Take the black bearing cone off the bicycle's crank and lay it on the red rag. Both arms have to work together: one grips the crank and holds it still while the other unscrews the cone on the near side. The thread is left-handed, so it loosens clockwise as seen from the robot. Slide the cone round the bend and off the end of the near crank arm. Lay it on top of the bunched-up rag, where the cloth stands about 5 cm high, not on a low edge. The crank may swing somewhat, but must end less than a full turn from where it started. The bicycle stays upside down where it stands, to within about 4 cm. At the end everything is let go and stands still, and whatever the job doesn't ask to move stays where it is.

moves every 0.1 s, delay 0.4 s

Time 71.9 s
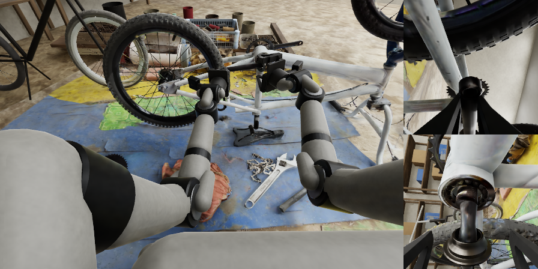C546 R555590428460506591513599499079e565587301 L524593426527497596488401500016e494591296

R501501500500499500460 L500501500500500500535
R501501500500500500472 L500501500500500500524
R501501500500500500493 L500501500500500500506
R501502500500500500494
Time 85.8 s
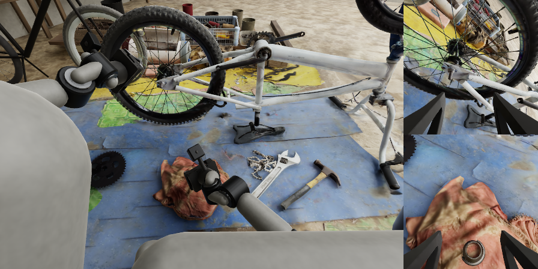C546 R491652357453557567581499558061e567607262 L450571393516533593574434511050e416533272

R500502499
hold
hold
hold
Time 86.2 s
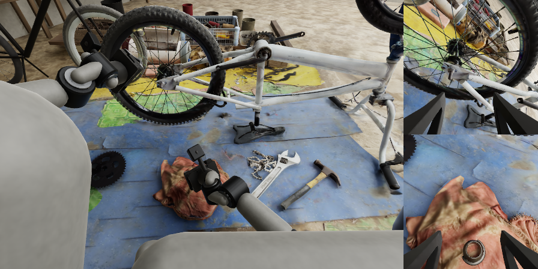C546 R491653357453557567581499558061e567607262 L450571393516533593574434511050e416533272

hold
hold
hold
hold
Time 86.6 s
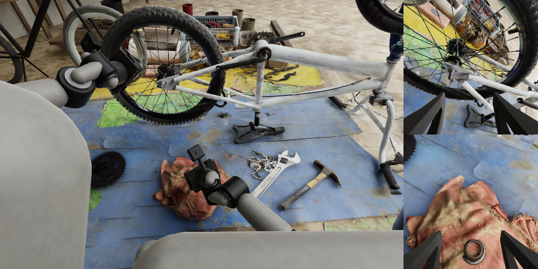C546 R491653357453558567581499558061e567607262 L450571393516533593574434511050e416533272

hold
hold
hold
hold
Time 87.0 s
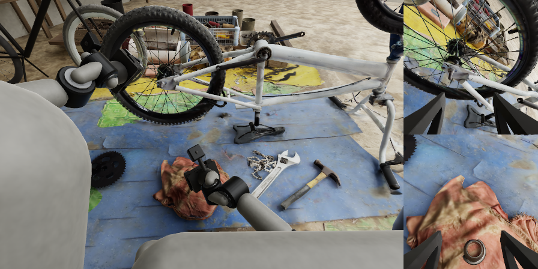C546 R491653357453558567581499558061e567607262 L450571393516533593574434511050e416533272

done
